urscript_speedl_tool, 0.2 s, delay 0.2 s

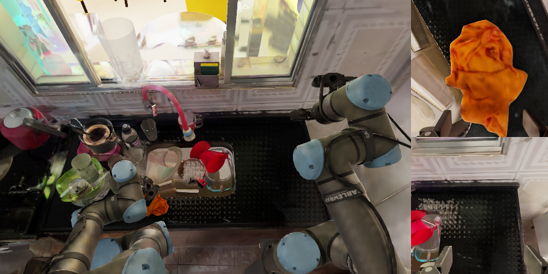R 323 655 498, -2 88 47, 100 1 2, 88. L -294 1047 361, 0 100 0, -44 0 -90, 88. Camera 1179, -2 84 55, 100 2 0

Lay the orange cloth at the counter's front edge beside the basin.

speedl(in_tool([0.000, 0.000, 0.000, 0.00, 0.00, 0.00]), a=5) # right
rq_move(0) # right
speedl(in_tool([0.000, 0.000, 0.013, 0.00, 0.00, 0.00]), a=5) # left
rq_move(0) # left
